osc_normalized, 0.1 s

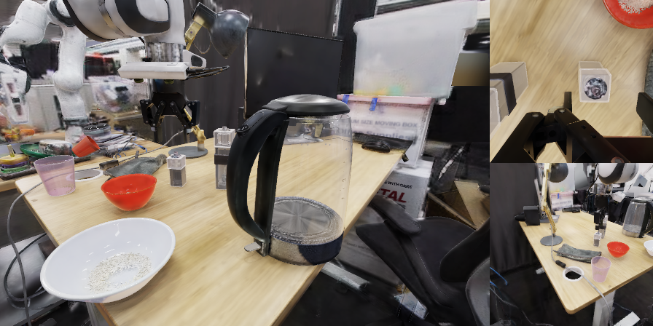R 570 -7 124, 0 0 -100, -35 94 0, 68. Camera 126 -435 268, 85 43 -32, 46 -89 2

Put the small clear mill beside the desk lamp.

[0.000, 0.000, 0.000, 0.000, 0.000, 0.000, -0.54]
